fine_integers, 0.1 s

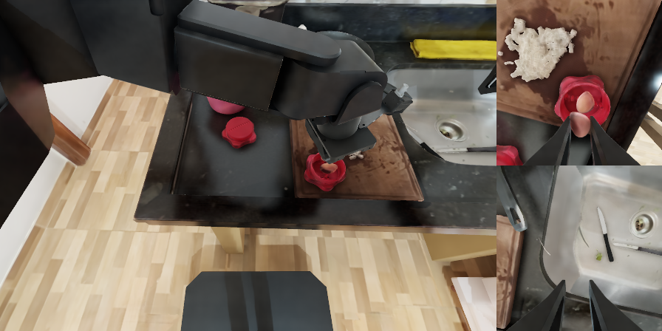R 556 -438 127, 28 6 -96, 21 -98 0, 24. L 435 -122 82, 3 -20 -98, -96 -27 2, 20. Base. Camera 217 26 418, 50 1 -86, 0 -100 -1
55616,-43753,12676,-30613,-3224,-4444,2406,43462,-12166,8234,23892,-18052,2235,1955,0,0,0

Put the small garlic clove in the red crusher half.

55629,-43748,12685,-30617,-3246,-4444,2460,43741,-12174,8526,23926,-18094,2373,1537,0,0,6
